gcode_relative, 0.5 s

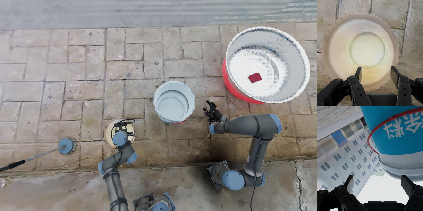R 550 -427 220, 83 48 27, -55 72 42, 88. L 556 267 307, 17 6 -98, -21 -97 -9, 58. Camera 399 51 1555, 21 -8 -97, -37 -93 0

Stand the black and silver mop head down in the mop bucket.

T2 G91 G1 X-23.4 Y141.6 Z31.8 A-7.5 B-18.9 C11.5 S67.4
